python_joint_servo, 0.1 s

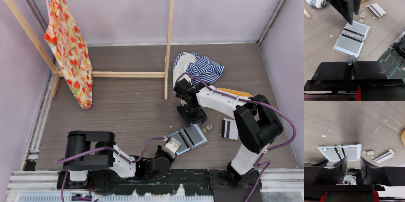R joints 34 98 61 -51 5 11, 222 -160 48, 8 -4 -100, 39 -92 7, 43. L joints -88 106 30 44 -40 -24, 111 -68 19, 66 -62 -42, -67 -74 5, 0. Camera -172 0 960, 50 2 -87, 0 -100 -3
right.servo_j([0.598, 1.710, 1.066, -0.882, 0.092, 0.191])
right.gripper.move(0.043)
left.servo_j([-1.531, 1.854, 0.531, 0.761, -0.694, -0.426])
left.gripper.move(0.000)

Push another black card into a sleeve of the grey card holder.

right.servo_j([0.421, 1.656, 0.969, -0.893, -0.221, -0.022])
right.gripper.move(0.040)
left.servo_j([-1.532, 1.858, 0.524, 0.709, -0.674, -0.427])
